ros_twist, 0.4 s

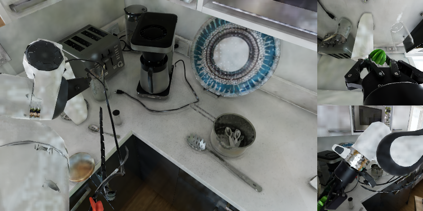R 555 434 311, 40 57 -72, -83 56 -2, 56. Camera 119 -63 823, 62 12 -78, 18 -98 0

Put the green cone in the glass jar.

twist: {linear: {x: -0.053, y: 0.101, z: -0.030}, angular: {x: -0.01, y: 0.01, z: 0.31}}
gripper: {position: 0.015}
